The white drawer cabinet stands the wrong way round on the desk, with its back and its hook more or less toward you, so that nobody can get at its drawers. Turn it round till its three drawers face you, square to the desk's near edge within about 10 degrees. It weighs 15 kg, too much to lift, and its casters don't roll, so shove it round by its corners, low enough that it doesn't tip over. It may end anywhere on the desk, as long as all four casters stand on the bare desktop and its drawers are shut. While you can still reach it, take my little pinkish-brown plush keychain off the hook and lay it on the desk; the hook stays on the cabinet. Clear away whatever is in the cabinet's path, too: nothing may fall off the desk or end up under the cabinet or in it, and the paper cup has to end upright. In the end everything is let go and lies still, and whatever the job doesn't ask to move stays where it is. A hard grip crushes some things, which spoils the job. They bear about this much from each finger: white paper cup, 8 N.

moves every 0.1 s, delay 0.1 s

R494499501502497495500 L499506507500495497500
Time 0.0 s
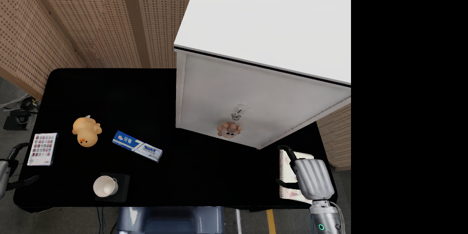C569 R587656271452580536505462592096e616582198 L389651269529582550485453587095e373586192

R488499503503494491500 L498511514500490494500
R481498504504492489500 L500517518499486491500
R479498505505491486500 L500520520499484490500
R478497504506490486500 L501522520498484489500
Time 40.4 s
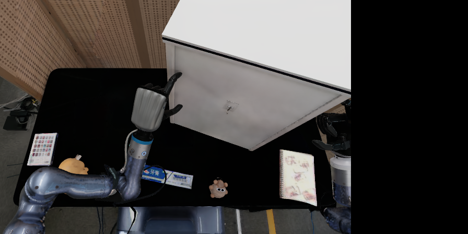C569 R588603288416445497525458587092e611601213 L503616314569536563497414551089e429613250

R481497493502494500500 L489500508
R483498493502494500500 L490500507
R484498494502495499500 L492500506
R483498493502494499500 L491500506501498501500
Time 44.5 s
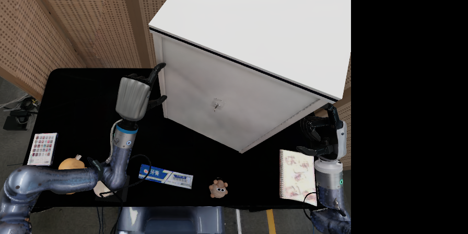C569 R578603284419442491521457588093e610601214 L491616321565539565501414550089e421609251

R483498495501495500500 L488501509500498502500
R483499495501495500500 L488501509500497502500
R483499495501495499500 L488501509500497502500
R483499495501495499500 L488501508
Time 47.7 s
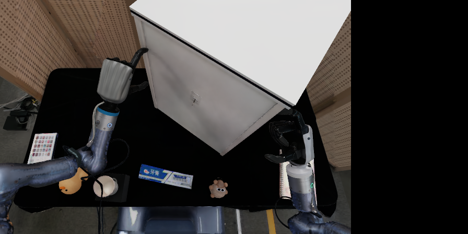C569 R557603279422439485515458590092e609602217 L478616333559546566508415552090e414601250

R492501499500497499500 L494502503
R492501499500497499500 L494502503
R492501499 L495502503
R491501499 L495502503
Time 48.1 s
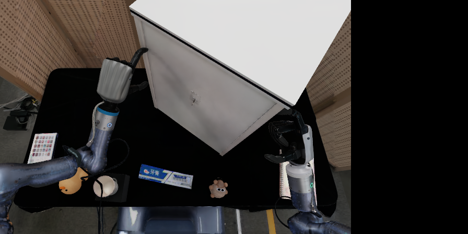C569 R557603279422439485515458590092e609602218 L478616333559546566508415552090e414601250

R491501499 L494502503
R492501499 L494502503
R492501499 L495502503
R491501499 L495502503
R491501499 L494502503
R492501499 L494502503
R492501499 L495502503
R490500499 L494501504
R489500499 L493501505
R486500499499497499500 L492501506499499502500
R485500499 L491501507
R484500498498498499500 L491501508
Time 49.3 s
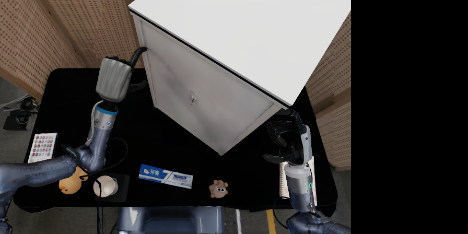C569 R556603279422439485515459590092e609602218 L477616333559547566509415553090e413601250

R484500499 L491501508499498502500
R484500499498498498500 L491501508499498502500
R484500499499498498500 L492501508499499502500
R484500499499497498500 L491501509
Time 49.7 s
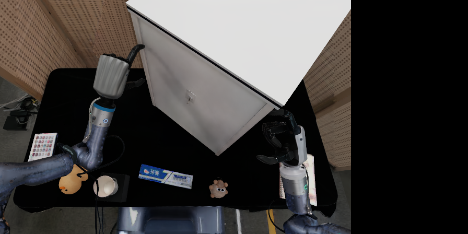C569 R552603278421440487515460590091e609602218 L475615335558548566510416553090e412599250

R484500499499497499500 L491501509499498502500
R484500500498498499500 L492501508499498503500
R484500500 L492501508498498502500
R484500500 L492501508
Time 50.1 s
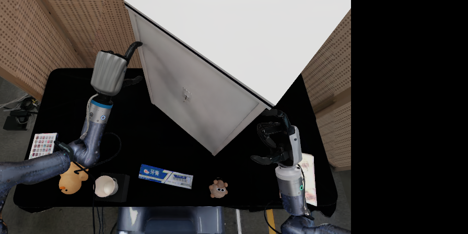C569 R549602278421440487515461591091e609601218 L473615338556550566511417554090e412598250

R485500500499498498500 L493501508499499501500
R485500500 L493501508499499502500
R485500500498498499500 L493500508499499503500
R485500500 L493500508
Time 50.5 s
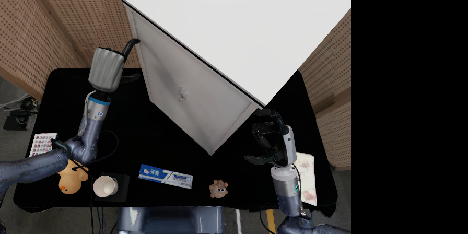C569 R545602278420441488514462591091e609602219 L471615340556552565512417555090e411597250

R485500500498499499500 L494501508499499502500
R485500500 L494501508
R485500500 L494500508498499502500
R485500500 L495500508498499502500
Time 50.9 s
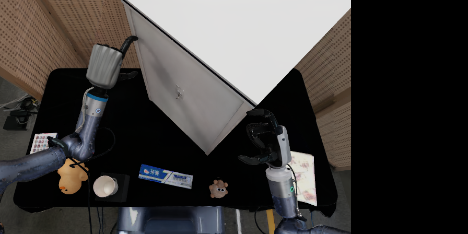C569 R541602278420441490515463592091e608602220 L469615342554553565513418556090e411596250

R485500500499498499500 L495500508
R485500500 L495500508499499502500
R485500500498498499500 L495500508499499503500
R485500500 L495500508
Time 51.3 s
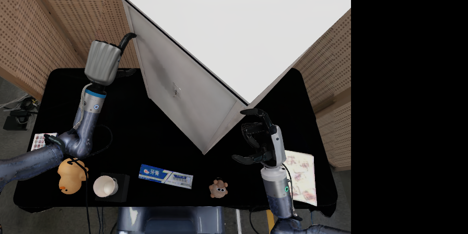C569 R538602278419442490515464592091e607603221 L468615344553555564514419558090e411595250

R485500500 L495500508499499502500
R485501501 L496500508
R485500501499498499500 L496500507499499502500
R488500500 L497500505
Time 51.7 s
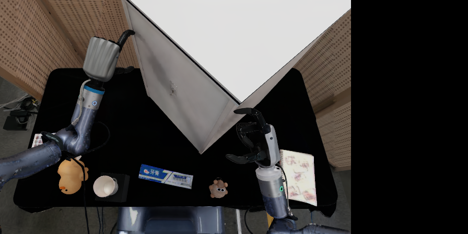C569 R534602279419442491515465592091e607604222 L466615347552557564515420559090e411594250

R489500500498499500500 L497500505
R488501500 L497500505499500501500
R488501500 L498500505
R488501500 L498500505499499502500
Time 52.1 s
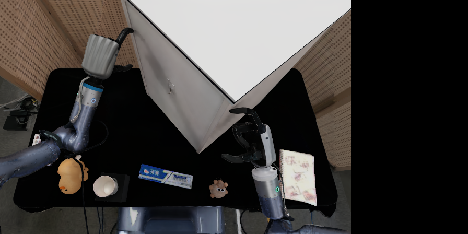C569 R532602279419442492516466593091e606605223 L466615348551557564515421559090e411593250

R488501501 L497500505
R490501500 L498500504
R492501499 L499500502
R493501499
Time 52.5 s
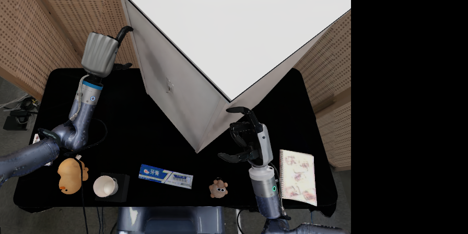C569 R530602279419441493516466593091e605606223 L465615350550558564515421560090e411593251

R493501499
R493501499
R493501499
R493501499
R493501499
R493501499
R493501499
R493501499
R493501499
R493501499
R491501499 L499500502
R490501500499499498500 L498500503
R488501500 L498500505499500501500
R487501500 L498500505
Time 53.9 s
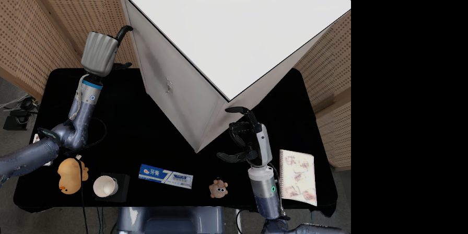C569 R529602280419442494517466593091e605606224 L465614350550559564515422560090e411593251

R485501501498499499500 L498500506498500502500
R484500501 L498500507
R483500502498499499500 L498499507498500502500
R484501502499500498500 L499500507
